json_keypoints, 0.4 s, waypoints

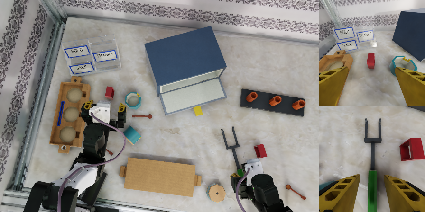R 206 -207 37, 51 18 -84, 33 -95 0, 48. L 384 298 78, 93 7 -37, 5 -100 -7, 93. Camera 188 83 946, 24 3 -97, 13 -99 0
{"right": {"points": [144.6, -229.0, 137.6, 194.9, -175.3, 36.9, 217.1, -239.4, 36.6]}, "left": {"points": [273.2, 289.8, 122.9, 387.2, 242.2, 74.6, 381.4, 354.8, 82.2]}}

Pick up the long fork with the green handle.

{"right": {"points": [145.4, -229.7, 119.0, 193.2, -177.4, 16.4, 215.4, -241.9, 16.5]}, "left": {"points": [273.3, 289.7, 123.1, 387.3, 242.2, 74.9, 381.5, 354.8, 82.5]}}
